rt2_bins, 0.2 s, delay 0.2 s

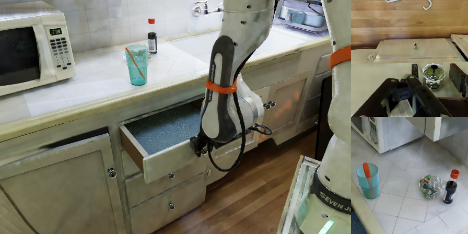R 385 -158 -149, 17 -9 -98, 46 89 0, 49. Camera 107 510 484, 42 -71 -56, -86 -51 0

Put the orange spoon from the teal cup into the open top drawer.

0 139 126 166 129 127 138 116
